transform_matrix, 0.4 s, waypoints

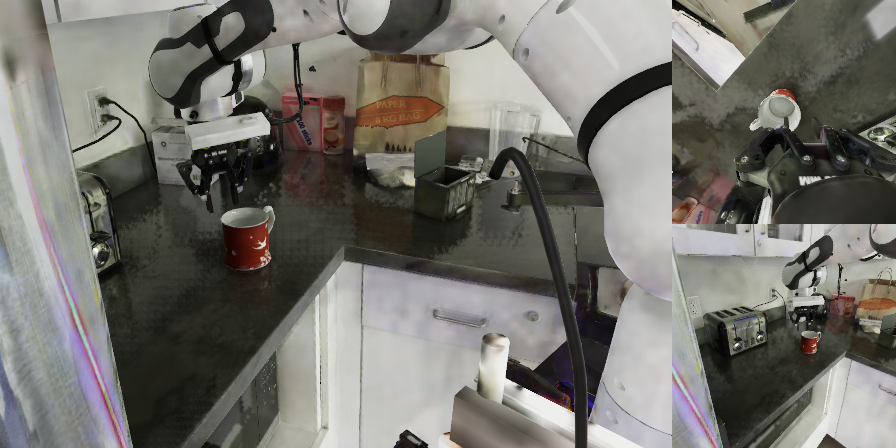R 764 -35 131, -1 -7 -100, 29 95 -7, 45. Camera -71 489 539, 65 -63 -42, -70 -71 0
matrix: -0.957 0.291 -0.013 0.764 0.291 0.954 -0.073 -0.035 -0.009 -0.073 -0.997 0.131; gripper: 0.045

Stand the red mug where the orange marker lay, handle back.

matrix: -0.955 0.297 -0.031 0.766 0.298 0.951 -0.086 -0.036 0.003 -0.092 -0.996 0.074
